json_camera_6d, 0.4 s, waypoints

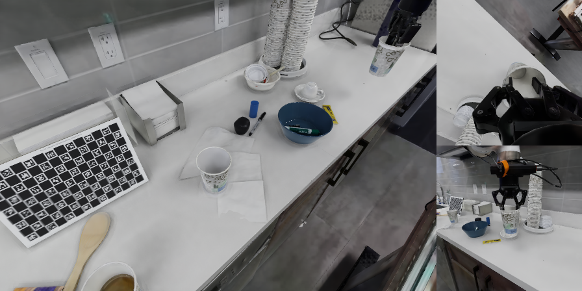R 582 -330 769, 3 69 72, -15 72 -68, 50. Camera 556, 1 -68 -73
{"arm": {"position": [0.582, -0.330, 0.769], "rotation": [0.988, 0.094, -0.124, -0.153, 0.717, -0.680], "gripper": 0.050}}

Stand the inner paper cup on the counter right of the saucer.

{"arm": {"position": [0.598, -0.306, 0.830], "rotation": [0.991, 0.103, -0.085, -0.133, 0.729, -0.671], "gripper": 0.050}}
